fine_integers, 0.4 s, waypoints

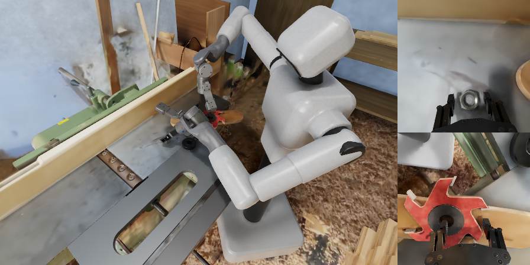R 306 -242 52, -1 10 -99, 99 17 1, 61. L 504 -141 38, 52 -42 -74, -63 -78 0, 50. Camera 441 543 758, -9 -69 -72, -99 14 0
30602,-24207,5208,-19751,-23444,-1073,6092,50450,-14052,3841,25733,-9079,9885,5046

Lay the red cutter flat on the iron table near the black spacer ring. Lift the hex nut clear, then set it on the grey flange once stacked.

30486,-24230,3823,-19755,-23422,-1072,6020,50510,-14115,2491,25739,-9102,9910,4974
